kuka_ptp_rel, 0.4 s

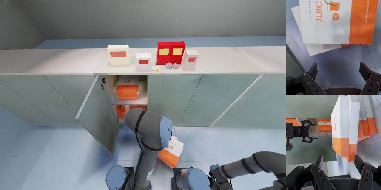R joints -166 -156 -133 -55 141 -78, 103 -333 -278, 61 78 -17, -11 -13 -99, 70. L joints -114 -123 -130 -17 89 93, 349 -71 -223, -1 0 -100, -89 46 1, 88. Camera -55 53 876, 67 4 -75, 3 -100 -3

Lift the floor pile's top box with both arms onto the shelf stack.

R: PTP_REL {A1 1.66, A2 -9.39, A3 7.98, A4 -9.32, A5 1.81, A6 -8.84}
R: GRIP(70.3)
L: PTP_REL {A1 -0.31, A2 -5.96, A3 0.86, A4 5.50, A5 0.29, A6 0.34}
